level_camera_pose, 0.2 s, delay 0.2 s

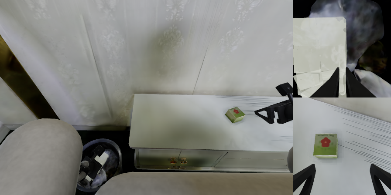R 510 485 395, -24 70 67, 94 -1 34, 79. L -260 833 280, 22 91 34, 85 0 -53, 8. Base. Camera 1044, 0 72 70, 100 0 0
R628621349476570567594499534079 L435708320522591534585500447008 B500500500

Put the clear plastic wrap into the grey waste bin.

R628621349476570567594499534080 L435708321522591535585500447000
